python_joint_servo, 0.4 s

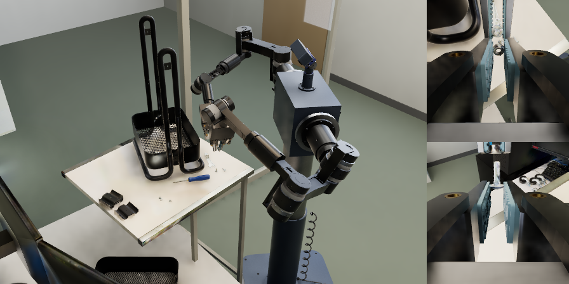R joints -4 38 -101 139 51 -64, 363 11 159, -6 86 -50, 100 5 -2, 11. L joints -24 51 -93 55 -78 -150, 360 53 191, 3 -50 -86, -100 -6 1, 9. Camera 539 1559 1251, -9 -82 -56, -99 10 0
right.servo_j([-0.066, 0.667, -1.757, 2.432, 0.882, -1.123])
right.gripper.move(0.011)
left.servo_j([-0.422, 0.891, -1.620, 0.959, -1.357, -2.623])
left.gripper.move(0.009)

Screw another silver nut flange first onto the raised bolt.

right.servo_j([-0.064, 0.666, -1.765, 2.426, 0.876, -1.115])
right.gripper.move(0.000)
left.servo_j([-0.426, 0.910, -1.606, 0.957, -1.357, -2.629])
left.gripper.move(0.000)
